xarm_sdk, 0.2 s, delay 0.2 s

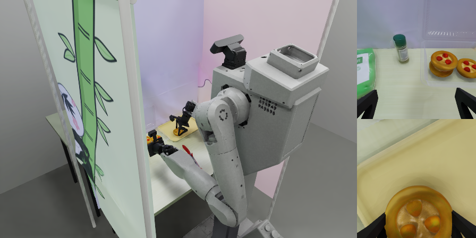R 566 -84 27, 20 37 -91, 87 -50 -1, 66. L 455 241 150, 93 0 -36, -1 -100 -1, 89. Camera -568 875 1149, 63 -53 -56, -65 -76 0
right.set_servo_cartesian([565.9, -84.1, 27.1, -179.4, -24.7, 59.7])
right.set_gripper_position(627)
left.set_servo_cartesian([454.5, 241.1, 149.7, -177.7, -69.1, -2.7])
left.set_gripper_position(840)

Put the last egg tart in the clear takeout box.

right.set_servo_cartesian([572.9, -58.8, 82.7, -181.1, -26.8, 65.8])
right.set_gripper_position(566)
